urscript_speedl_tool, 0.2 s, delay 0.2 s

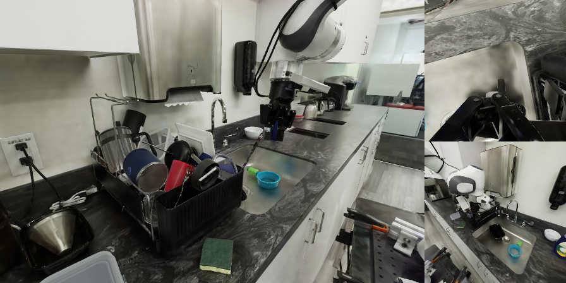R 190 204 597, -14 97 -22, -83 -24 -51, 49. Camera 428, 0 34 94, 100 1 0

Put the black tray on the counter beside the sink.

speedl(in_tool([-0.204, -0.163, 0.116, -0.08, -0.15, 0.22]), a=5)
rq_move(112)
